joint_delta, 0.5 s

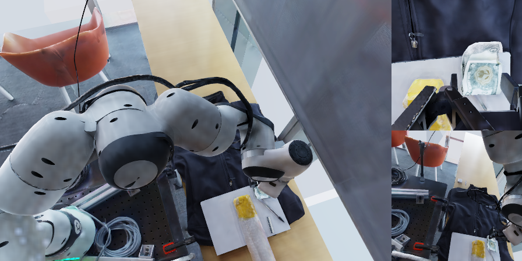R joints 21 55 -24 -90 31 136 76, 669 5 92, -5 3 -100, 100 -7 -5, 56. Camera 370 -139 1020, 11 41 -90, 96 -26 0

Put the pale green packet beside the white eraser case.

R481585522560517540495531
